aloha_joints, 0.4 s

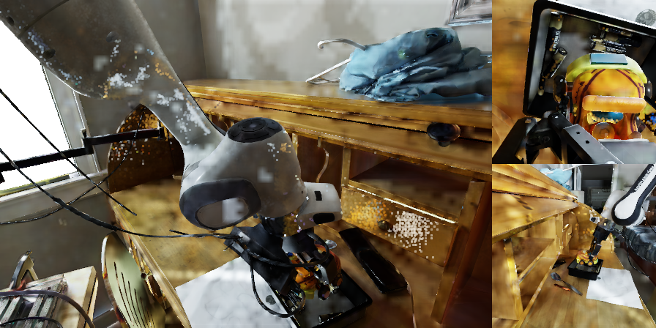R joints -25 21 20 -133 9 173 -34, 600 -41 100, 34 11 -93, -33 95 -1, 65. Camera 370 -385 508, 29 88 -38, 94 -34 -6
[-0.436, 0.373, 0.346, -2.321, 0.150, 3.011, -0.596, 0.79]

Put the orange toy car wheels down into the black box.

[-0.431, 0.393, 0.339, -2.317, 0.145, 3.027, -0.591, 0.31]
